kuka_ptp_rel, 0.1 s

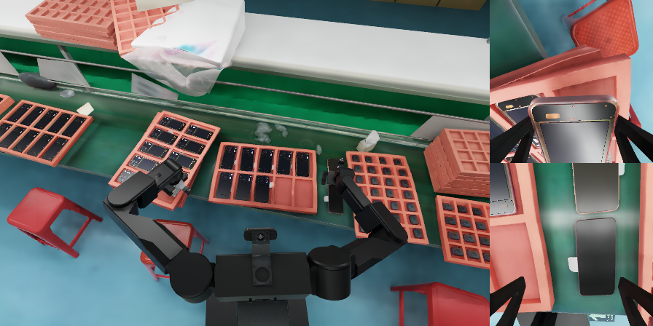R joints -41 53 47 -88 -67 -39 75, 475 -400 128, 23 -1 -97, -26 -96 -5, 97. L joints 87 -48 -106 80 -19 -74 9, 473 385 148, 7 16 -98, -80 60 4, 77. Camera -149 40 1312, 54 0 -84, -3 -100 -2

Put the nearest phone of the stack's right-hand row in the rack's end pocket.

R: PTP_REL {A1 -1.18, A2 -0.53, A3 1.46, A4 -0.84, A5 -1.16, A6 -2.68, A7 -0.49}
R: GRIP(98.9)
L: PTP_REL {A1 0.62, A2 1.03, A3 -1.05, A4 1.04, A5 -0.38, A6 0.11, A7 -0.01}
L: GRIP(36.3)
